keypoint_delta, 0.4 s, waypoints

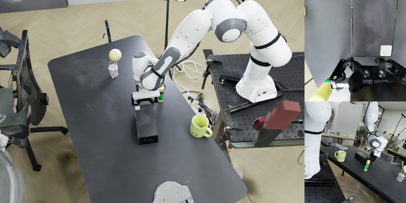R -39 1183 869, 5 97 -23, -99 2 -15, 73. Camera 1206, 0 79 61, 100 0 0

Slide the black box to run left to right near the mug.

R501499496499501497490497499
